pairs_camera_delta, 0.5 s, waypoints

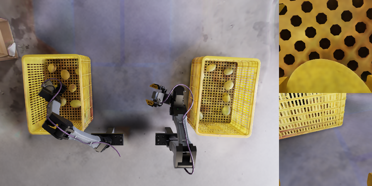R 58 2 1199, -90 -29 32, 26 -96 -12, 75. L -582 -36 1463, -25 -42 87, 76 -64 -9, 65. Camera 1500, 0 14 -99

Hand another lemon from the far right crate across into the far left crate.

R: position x=+0 y=+0 z=+0 rotation rx=-0.1 ry=+0.0 rz=+0.0 grip=+1 | L: position x=+1 y=+1 z=+1 rotation rx=-0.1 ry=+0.3 rz=+0.2 grip=-6
